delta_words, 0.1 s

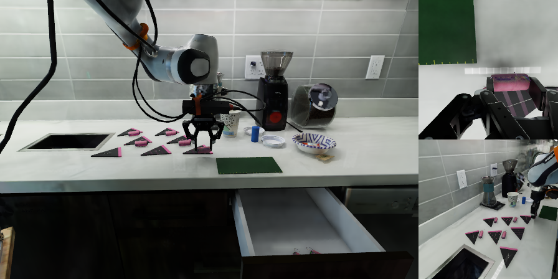R -20 315 705, -1 100 0, -100 -1 -2, 47. Camera 351, 0 38 93, 100 0 0

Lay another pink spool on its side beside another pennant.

R left 5 down 5 near 3 cw 1 close 40
